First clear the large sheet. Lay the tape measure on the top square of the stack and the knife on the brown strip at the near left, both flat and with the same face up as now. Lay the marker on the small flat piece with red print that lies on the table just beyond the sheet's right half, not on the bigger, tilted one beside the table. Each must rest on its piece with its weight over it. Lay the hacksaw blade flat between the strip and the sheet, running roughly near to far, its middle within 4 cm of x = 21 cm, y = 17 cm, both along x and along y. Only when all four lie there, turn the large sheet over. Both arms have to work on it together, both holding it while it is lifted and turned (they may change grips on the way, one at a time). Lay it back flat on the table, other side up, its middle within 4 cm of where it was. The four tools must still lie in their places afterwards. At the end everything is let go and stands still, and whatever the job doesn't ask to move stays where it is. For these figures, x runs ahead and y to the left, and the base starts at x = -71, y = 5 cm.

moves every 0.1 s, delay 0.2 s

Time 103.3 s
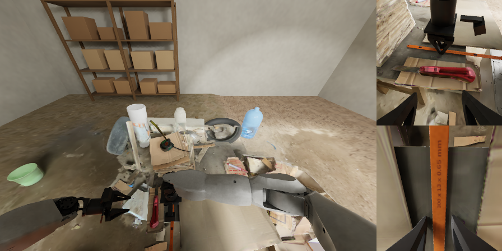C536 R479682320501600500400501495029e583613296 L433655310587543523525500403052e355563218 E500536

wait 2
R500493500
R500486500
R505471500
R510458501
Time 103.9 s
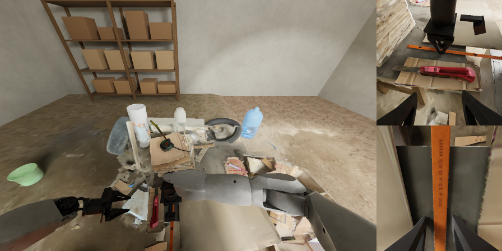C536 R479681320501600500400501495030e584612296 L433655310587543523525500403052e355563218 E500536

R521460505505505506509
R531469507510510511508
R540482503510512512512e562490487
R544491499508511509508e559493482
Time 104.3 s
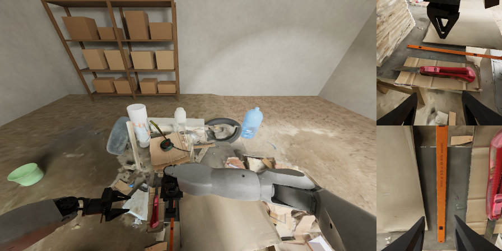C536 R481666320495600505400495497036e591608298 L433655309587543523525500403052e355563218 E500536

R536493499507508507505
R529492501506506506507
R521494500504505506507
R517495499503505505500
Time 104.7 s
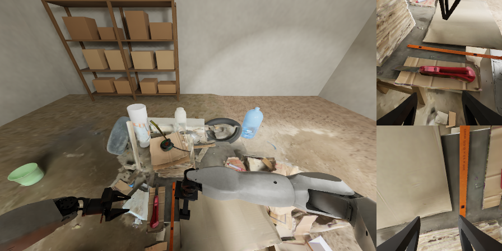C536 R496661321485597517402483509046e610606292 L433655310587543523525500403052e355563218 E500536

R515497498503504504500
R512498499503503503500
R510498499501503502500
R509498500501503502500
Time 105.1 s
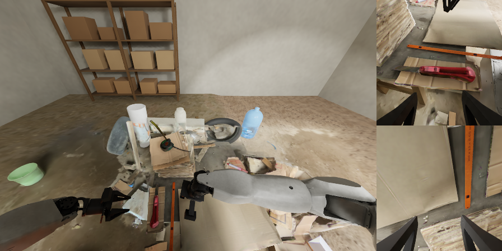C536 R501659320479595523404476512051e618605288 L433655310587543523525500403052e355563218 E500536

R507498500502502502500
R508499499502502502500
R508499500501502502500
R506499499
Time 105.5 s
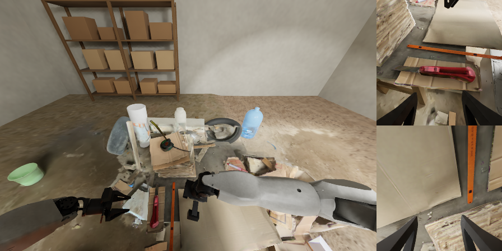C536 R504658320477594526405473515051e622605285 L433655310587543523525500403052e355563218 E500536

R504500500
hold
hold
hold
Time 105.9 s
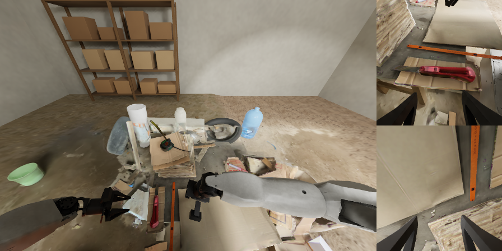C536 R506657320476594526405472516051e625605284 L433655310587543523525500403052e355563218 E500536

B496497500
B491496500
B487494500
B483493500
B482492500
B481492500
B481492500
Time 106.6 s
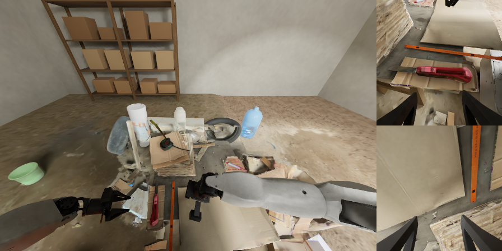C536 R506657320476594526405472516051e625605283 L433655309587543523525500403052e355563217 E500536

B481492500
B481492500
B481492500
B481492500
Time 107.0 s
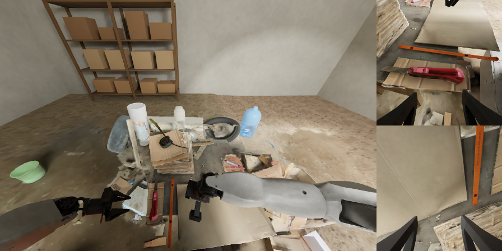C536 R503658320476593526405472515051e623605285 L431655309587543524526500404052e354564217 E500536

B481493500
B481493500
B481493500
B481492500
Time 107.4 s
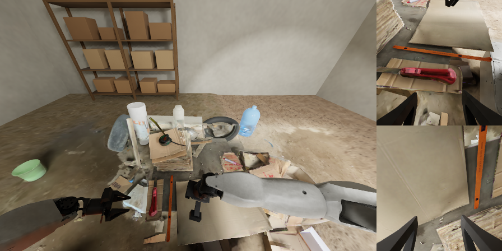C536 R505658319476593527406472516051e624605282 L432655309588543522525500403052e354564218 E500536

B481492500
B481492500
B481492500
B480492500
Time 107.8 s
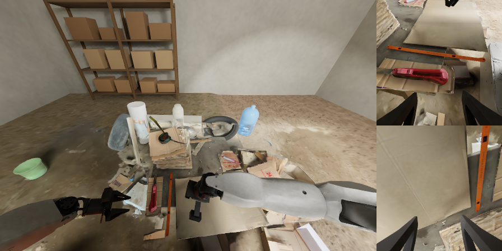C535 R506655321476593526405472515051e625602285 L433652309587543524526500403052e356560217 E500536

B480492500
B480493501
B481493500
B481493500
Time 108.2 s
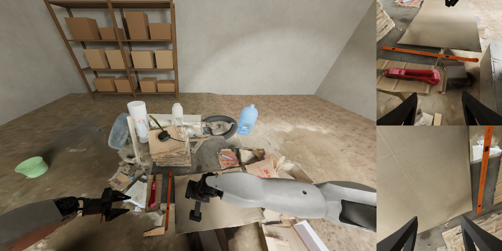C536 R503659317476593526405472515051e622606281 L430656305587543523526500403052e353565213 E500536

B481492500
B481492500
B481492500
B481492500
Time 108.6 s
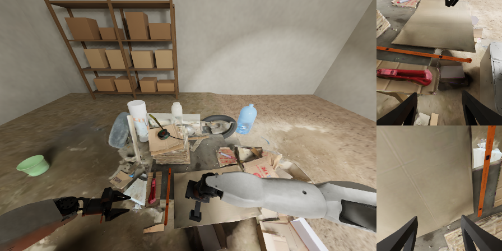C536 R505656320476593526405472515051e624604284 L432654309587543524526500404052e355562216 E500536

B481492500
B481492500
B481493500
B481493500
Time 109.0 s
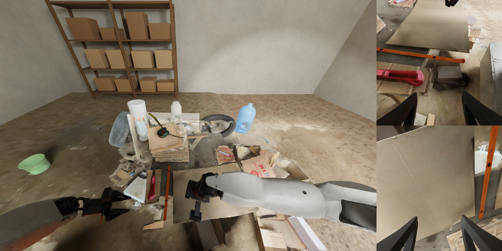C536 R505655319476593526405472515051e624602283 L432653308587543523526500403052e355561216 E500536

B481493500
B481492500
B481492500
B481492500
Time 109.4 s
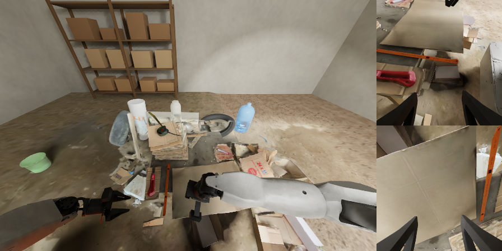C536 R506657319476593526405472516051e625605283 L433655309588543523525500403052e355563217 E500536

B481492500
B481492500
B481492500
B481492500
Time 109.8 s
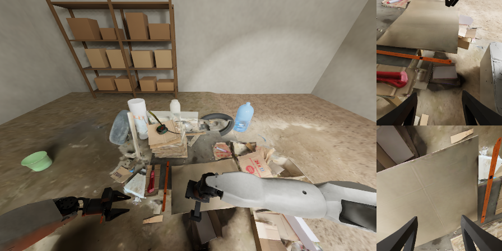C536 R505657318476593526405472516051e624605282 L432655308587543523525500403052e355563216 E500536

B481493500
B481493500
B481493500
B481492500
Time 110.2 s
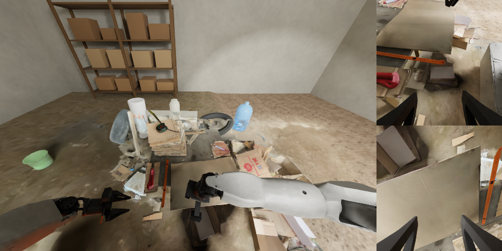C536 R506657321476593526405472516051e625605284 L433655310587543523526500403052e356563218 E500536

B480492500
B480492500
B480492500
B481492500
